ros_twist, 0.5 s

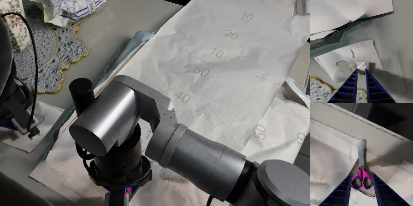R 238 -45 29, -14 -6 -99, -48 88 1, 43. L 252 268 32, 0 -1 -100, -97 25 0, 18. Camera 64 -226 711, 50 28 -82, 49 -87 0

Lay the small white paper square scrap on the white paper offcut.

right_twist: {linear: {x: 0.001, y: -0.002, z: -0.002}, angular: {x: 0.00, y: 0.00, z: 0.00}}
right_gripper: {position: 0.044}
left_twist: {linear: {x: -0.007, y: 0.015, z: -0.022}, angular: {x: 0.00, y: 0.00, z: 0.00}}
left_gripper: {position: 0.014}
